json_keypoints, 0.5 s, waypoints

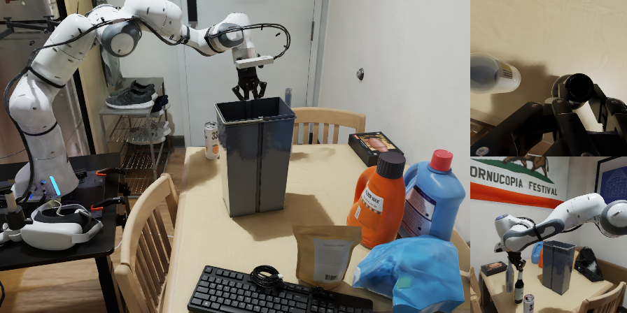R 735 93 227, 8 -39 -92, -99 -9 -4, 26. Camera 356 -1301 850, 19 84 -50, 98 -22 -1
{"arm": {"points": [725.2, 139.7, 337.1, 757.5, 94.9, 228.1, 711.6, 90.5, 226.0]}}

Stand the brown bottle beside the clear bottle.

{"arm": {"points": [724.3, 141.9, 331.9, 772.6, 97.0, 224.3, 695.1, 89.5, 220.9]}}
